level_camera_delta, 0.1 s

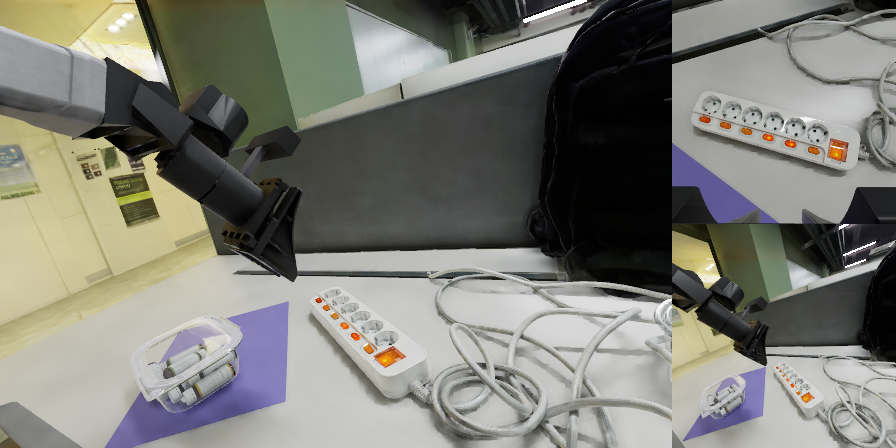R -109 146 417, 47 78 41, 64 2 -77, 35. Camera 329, -5 23 97, 97 22 0

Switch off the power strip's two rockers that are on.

R523542514493514506501
